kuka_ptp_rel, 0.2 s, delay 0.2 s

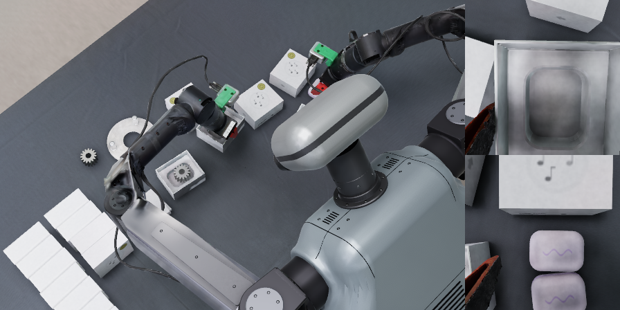R joints 15 109 -50 -46 -61 57, 393 -350 70, 41 9 -91, 22 -98 0, 91. L joints -28 168 -87 16 68 -6, 456 -35 103, 8 -34 -94, -97 -24 0, 82. Camera -81 399 1390, 32 -28 -90, -66 -75 0

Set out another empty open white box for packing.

R: GRIP(91.6)
L: PTP_REL {A1 0.52, A2 -0.18, A3 0.94, A4 0.66, A5 0.21, A6 -0.69}
L: GRIP(40.6)
